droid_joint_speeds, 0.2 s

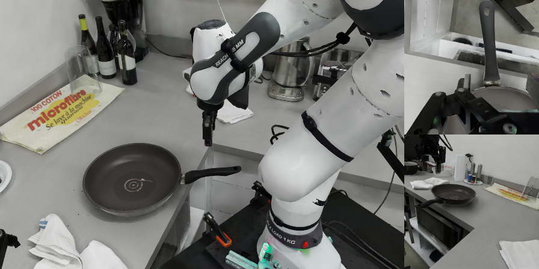R joints 9 -26 -17 -166 -15 142 -37, 338 -38 448, 3 -3 -100, -67 74 -4, 69. Camera -261 488 1088, 60 -50 -62, -64 -77 0

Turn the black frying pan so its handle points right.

[0.16, 0.50, -0.07, 0.01, 0.13, 0.42, -0.18, 0.21]
